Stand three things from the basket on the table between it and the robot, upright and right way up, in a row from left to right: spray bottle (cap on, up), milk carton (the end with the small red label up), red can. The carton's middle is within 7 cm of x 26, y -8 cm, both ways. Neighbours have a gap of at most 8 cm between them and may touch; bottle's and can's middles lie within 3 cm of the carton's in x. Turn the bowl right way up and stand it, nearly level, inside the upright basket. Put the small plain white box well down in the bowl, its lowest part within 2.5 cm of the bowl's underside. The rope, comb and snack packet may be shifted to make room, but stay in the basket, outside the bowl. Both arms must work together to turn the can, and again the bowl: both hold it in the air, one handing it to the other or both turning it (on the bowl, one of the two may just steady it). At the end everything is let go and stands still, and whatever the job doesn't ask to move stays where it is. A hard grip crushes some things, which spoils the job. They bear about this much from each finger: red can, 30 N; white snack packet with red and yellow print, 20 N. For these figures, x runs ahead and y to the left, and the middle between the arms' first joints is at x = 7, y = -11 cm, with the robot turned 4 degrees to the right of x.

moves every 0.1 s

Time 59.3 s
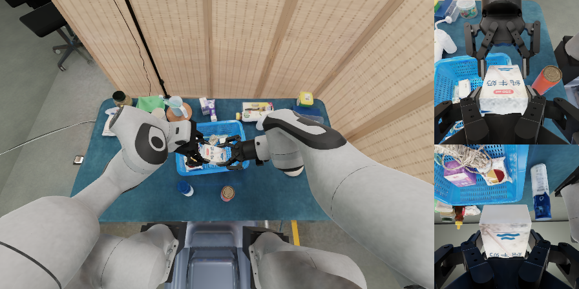C567 R502659309411545498501499400070e559548224 L494653309563577499500499400060e435550206

R500500502501500500520 L497506502
R502507500500501499511 L500498502
R502510499 L502493502
R508508499 L503491502
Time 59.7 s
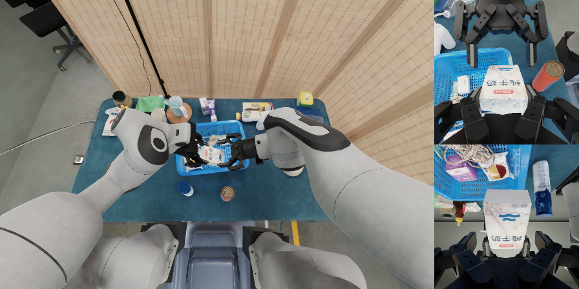C567 R502657309410545499502501400085e560548222 L493656309562578499501499400060e436550207

R513505499 L503491502
R529496500 L502493501
R542488500499500498500 L501495499
R554485500501496496500 L500497498
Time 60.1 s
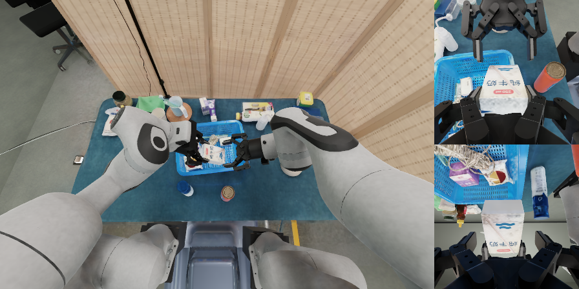C567 R510657309411546499502501400085e560548221 L494654311562578500500500400060e436550207

R559484501504493494500 L500499497
R560492502508487489500 L500499493498499503490
R559501503511482485500 L499500489498500506490
R558509503513477482500 L497499479499500515490
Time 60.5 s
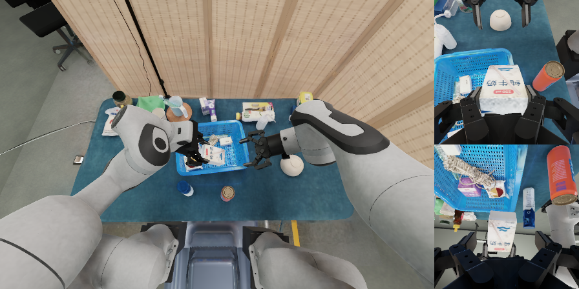C567 R528655309418556493514508401085e562548219 L494654309559581499500499400060e436551204

R558514504514474481500 L495499470499500522490
R558517506514473481500 L493498462500499528490
R560520508514473481500 L490497456500498531490
R561522509515473481500 L486498455501498533490
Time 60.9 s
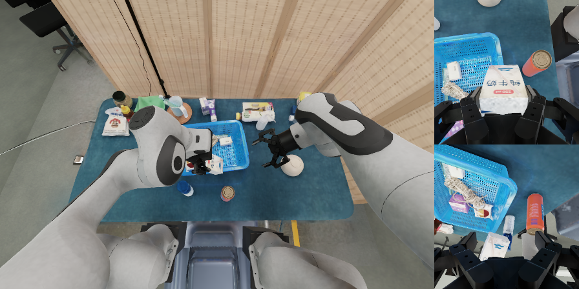C567 R545659308434573483542516411085e563548221 L495653299535594498498498400060e438554194

R563524511516473480500 L482498455501498535490
R563524512516473480500 L481499457501498535490
R563523512516474479500 L481498459501497535490
R563522512516474479500 L484498464501498532490
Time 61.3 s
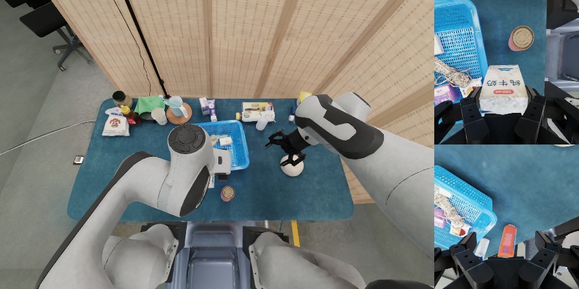C567 R563665309456588480567517428085e563548222 L492654285500600500499500400060e441561181

R563522512517473480500 L487498469500498530490
R563522511517473480500 L490503477500498523490
R563523509517473480500 L492508484499498518490
R563523507517473480500 L493516492498499511490
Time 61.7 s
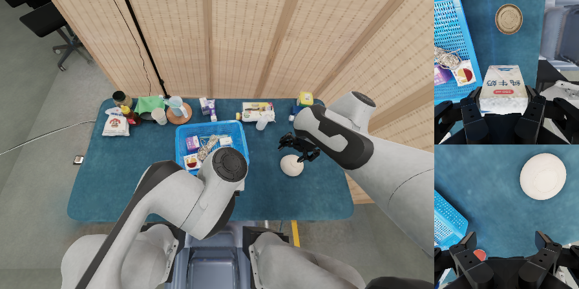C567 R582670312480597487586511450085e564548222 L490655277477597502500502400060e443565176

R561523506517473480500 L494523497497499507490
R555533504514478483489 L494532500497499503490
R548542503511483487489 L495541502497499502490
R536546502507489492484 L497551504
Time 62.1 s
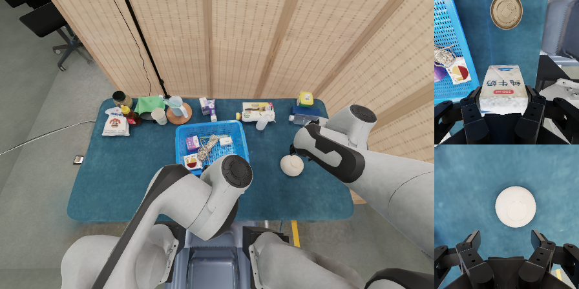C567 R598678313497600497595502470073e565548224 L488662276472596502500502400060e446564178

R527546502504493496492 L499559503497500499490
R517534504502496497494 L501563502497499498490
R510521506502497498500 L501566501496499498490
R506510507502498498500 L501561500496499498490
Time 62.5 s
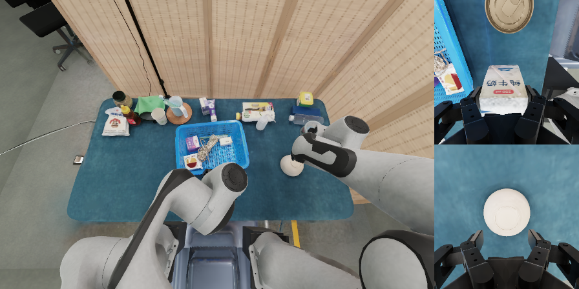C567 R602688312499600498596500472066e568549231 L488678277470595503500503400060e451560186

R504503507502498498500 L502557499496499497490
R504501507502498498500 L503544498496499497490
R504501507502498498500 L502534498496499497490
R503501506 L502522499497499498490
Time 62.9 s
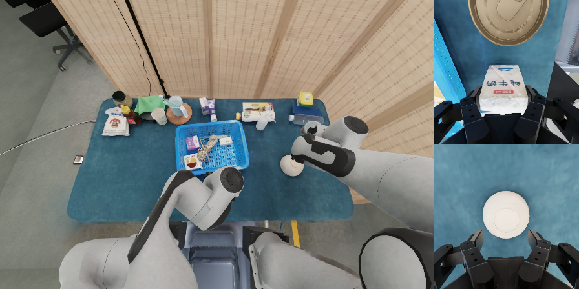C567 R603688313500600500596500473066e568549231 L488689277472596501500501400060e456556196

R502502504 L500513500498499498490
R501502502 L499508501
R501502501 L499506502
L498505502
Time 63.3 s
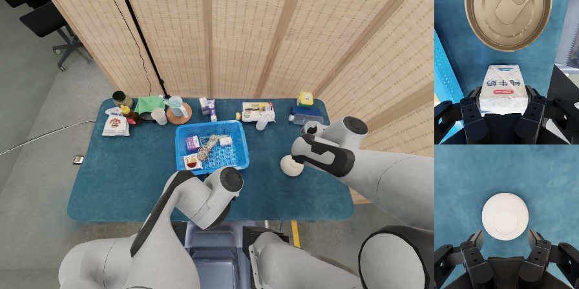C567 R603688313501600500597499474066e568549232 L489691277472596501501501400060e456555199

L498505502
L498505501
L498504501
L498503500
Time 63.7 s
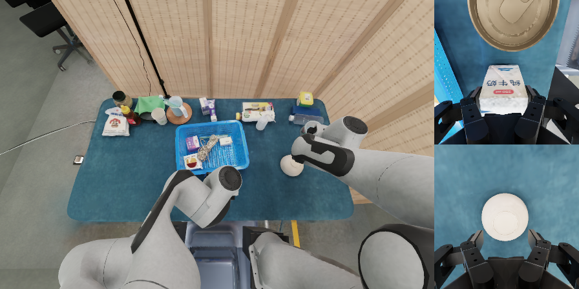C567 R603688314501600500597499474066e568550232 L489692277473596500502500400060e457555200

hold
hold
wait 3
R499508500 L501502501
R499517500 L502505500
